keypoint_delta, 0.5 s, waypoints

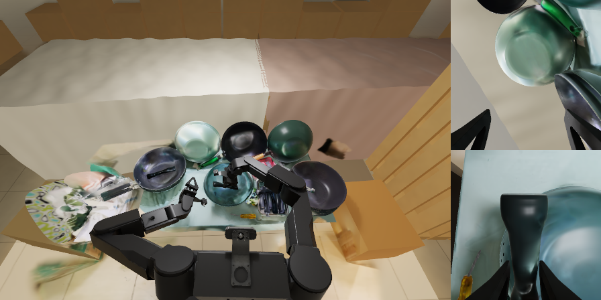R -11 1021 595, -41 90 -13, -14 8 99, 29. L -192 955 567, 8 16 98, -43 90 -11, 72. Camera 1171, -1 77 64, 100 1 0

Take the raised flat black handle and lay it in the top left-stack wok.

R446473502492500530500496474 L560512505510499499505507498
